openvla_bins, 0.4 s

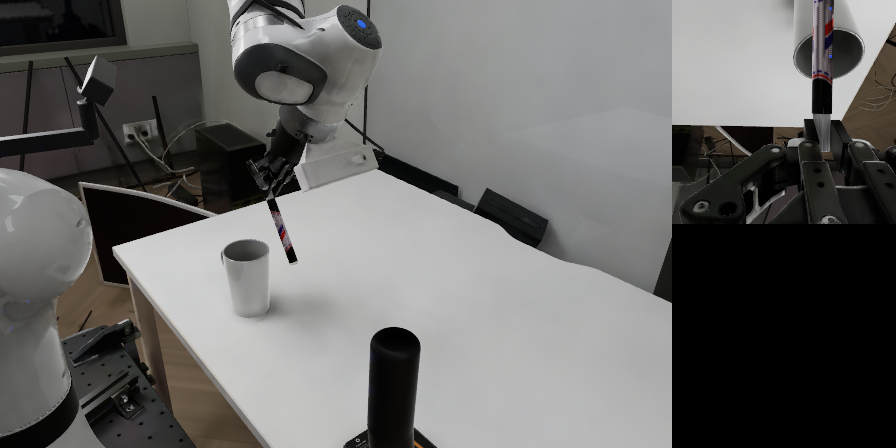R -111 -60 913, -41 52 75, -75 28 -60, 12. Camera 630, 0 -88 -47

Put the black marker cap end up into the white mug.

118 124 126 135 126 135 0
